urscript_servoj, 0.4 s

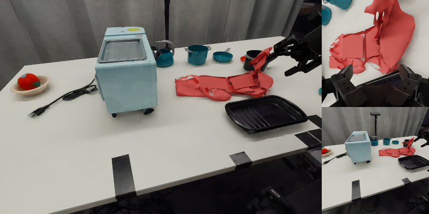R joints -230 -84 132 -149 -56 -10, 495 -173 142, 54 22 -81, -45 -74 -50, 85. Camera 150 406 405, 73 -28 -63, -38 -92 -3
servoj([-4.0213, -1.4647, 2.2958, -2.6085, -0.9811, -0.1726])
rq_move(0)

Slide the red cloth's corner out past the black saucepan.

servoj([-3.8576, -1.4289, 2.1660, -2.5427, -1.2326, -0.1163])
rq_move(154)
